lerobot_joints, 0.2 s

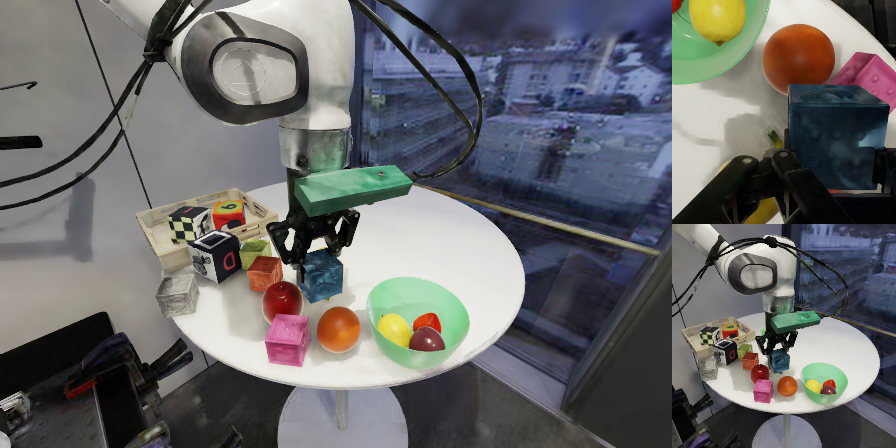R joints -18 2 0 -135 0 134 -92, 470 -146 127, -4 0 -100, -97 23 4, 48. Camera 255 -418 399, 60 63 -48, 72 -69 -1
{"j1.pos": -17.5, "j2.pos": 1.8, "j3.pos": 0.5, "j4.pos": -134.6, "j5.pos": 0.0, "j6.pos": 134.1, "j7.pos": -92.2, "grip.pos": 55}

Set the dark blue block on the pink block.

{"j1.pos": -18.2, "j2.pos": -6.0, "j3.pos": -0.4, "j4.pos": -145.7, "j5.pos": 0.7, "j6.pos": 139.8, "j7.pos": -94.8, "grip.pos": 10}
